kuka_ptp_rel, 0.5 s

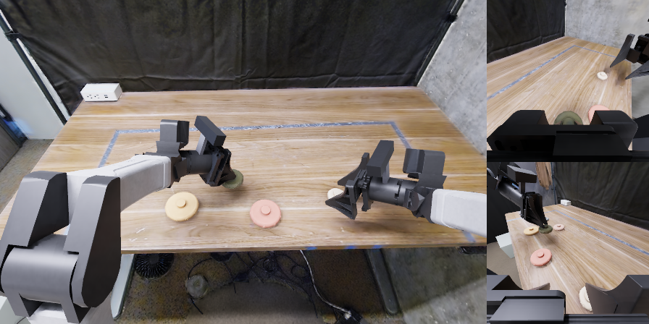R joints -10 96 49 6 -54 -36, 395 -195 88, 57 73 -38, 78 -62 -1, 74. L joints -8 113 75 -2 44 27, 468 77 92, 45 -76 -47, -85 -53 5, 23. Camera 15 49 626, 68 -2 -73, -4 -100 -1

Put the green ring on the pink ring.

R: PTP_REL {A1 -3.02, A2 1.57, A3 -10.55, A4 19.69, A5 9.87, A6 9.33}
R: GRIP(73.9)
L: PTP_REL {A1 -0.67, A2 -0.61, A3 -4.74, A4 9.85, A5 -17.57, A6 -10.73}
L: GRIP(0.0)
